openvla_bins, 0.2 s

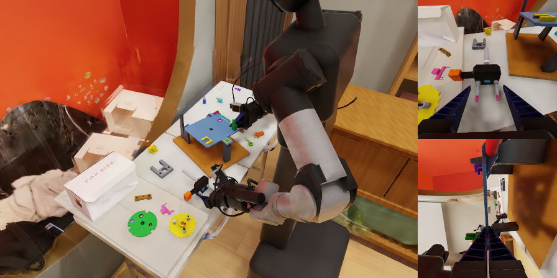R 97 -55 1267, -79 42 -45, 5 78 62, 5. L -4 195 1116, -63 -4 77, 69 -50 53, 78. Camera 942, 0 -73 -68

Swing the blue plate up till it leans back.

125 111 118 97 144 111 5 128 128 128 128 128 128 193
